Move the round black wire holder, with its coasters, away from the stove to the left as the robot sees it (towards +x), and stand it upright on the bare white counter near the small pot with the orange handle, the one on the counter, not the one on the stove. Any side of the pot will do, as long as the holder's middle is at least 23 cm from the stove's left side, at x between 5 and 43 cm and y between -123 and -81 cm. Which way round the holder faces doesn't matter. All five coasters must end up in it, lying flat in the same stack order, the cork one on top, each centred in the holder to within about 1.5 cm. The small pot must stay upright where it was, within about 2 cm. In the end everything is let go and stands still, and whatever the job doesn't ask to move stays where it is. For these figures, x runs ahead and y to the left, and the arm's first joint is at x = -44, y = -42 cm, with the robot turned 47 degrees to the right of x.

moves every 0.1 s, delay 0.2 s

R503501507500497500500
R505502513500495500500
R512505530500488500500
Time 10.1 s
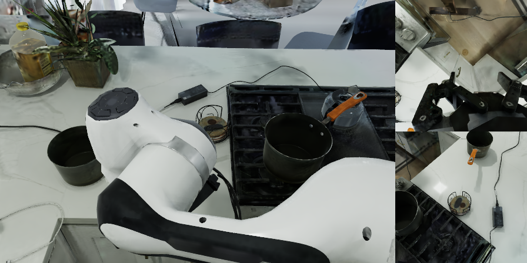C545 R476658336504600503428504430088e579586277

R518508544500482500500
R525511563500475500500
R530514576500470500500
R532515583501467500500
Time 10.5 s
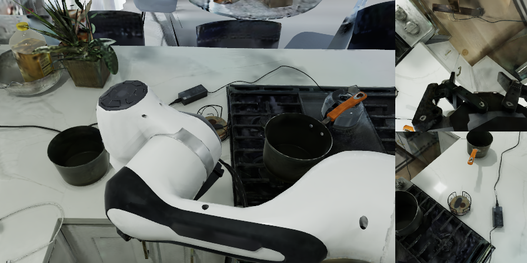C545 R479659342503600502436503423088e579586279

R533515586501465500500
R532514586501464500500
R530512586501464500500
R529511587501464500500
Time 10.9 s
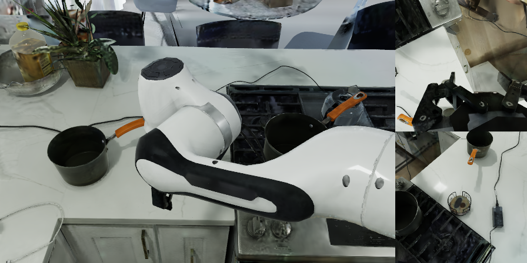C545 R489664365502600502463502407088e578587285

R528511589501463500500
R527512590501463500494
R526513590500463500494
R525515590500464500488
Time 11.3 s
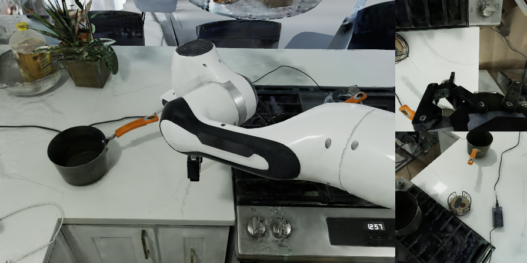C545 R500669389501600502497502400088e574589294

R523516590500464501493
R522518590499464502488
R522520590499464502494
R520521585499466502489
